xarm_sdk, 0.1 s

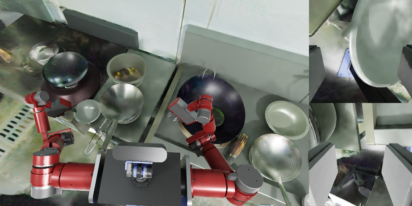R 358 -135 293, 7 47 -88, -45 -77 -45, 39. L 433 552 122, 16 -40 -90, 36 -83 43, 62. Camera -84 -39 1231, 49 1 -87, 5 -100 1
right.set_servo_cartesian([358.5, -135.1, 292.8, -153.1, 9.0, -25.8])
right.set_gripper_position(427)
left.set_servo_cartesian([433.1, 551.5, 121.6, 154.4, 0.9, 23.1])
left.set_gripper_position(671)

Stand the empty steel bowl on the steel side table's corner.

right.set_servo_cartesian([358.4, -135.0, 292.8, -153.1, 9.0, -25.7])
right.set_gripper_position(437)
left.set_servo_cartesian([434.3, 553.4, 145.9, 154.5, 0.2, 23.2])
left.set_gripper_position(850)
